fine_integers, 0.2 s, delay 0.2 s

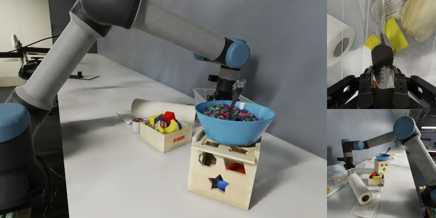R 714 19 56, -11 2 -99, 97 -23 -11, 34. Camera 126 -626 350, 43 85 -31, 90 -44 5
71373,1877,5647,-23958,-19001,1071,3378

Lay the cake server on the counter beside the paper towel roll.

70792,2528,15638,-23992,-19036,913,1270
